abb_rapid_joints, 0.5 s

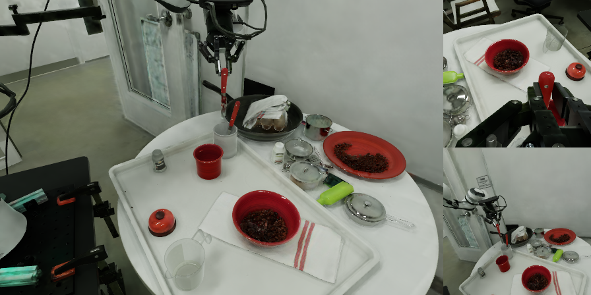R joints 39 50 -19 -62 -24 73 -47, 599 136 317, -26 -76 -59, -95 32 0, 16. Camera 308 -486 587, 33 72 -61, 91 -42 0
MoveAbsJ [39.2,50.3,-18.7,-62.2,-24.4,72.7,-47.4], vmax, fine, tool0;
g_MoveTo 15.9;

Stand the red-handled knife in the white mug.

MoveAbsJ [38.7,52.4,-18.6,-60.4,-24.6,73.0,-48.7], vmax, fine, tool0;
g_MoveTo 0.0;
